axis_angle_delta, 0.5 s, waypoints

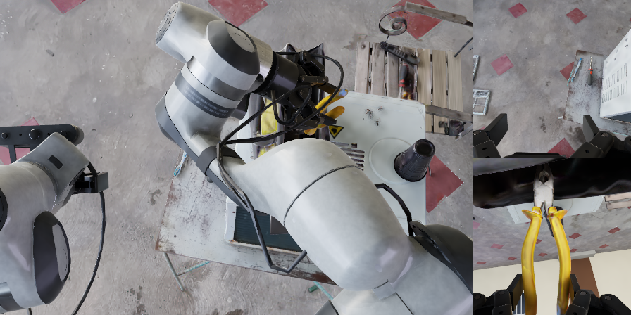R 478 -116 602, -5 -79 -61, 98 -17 13, 58. L 345 345 585, 47 0 -88, 2 -100 1, 88. Camera 4 59 1438, 41 0 -91, -1 -100 0

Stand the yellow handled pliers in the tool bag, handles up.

right position: 2.9 1.7 -9.0; rotation: 0.06 0.78 0.62 7.7; gripper: 1.8
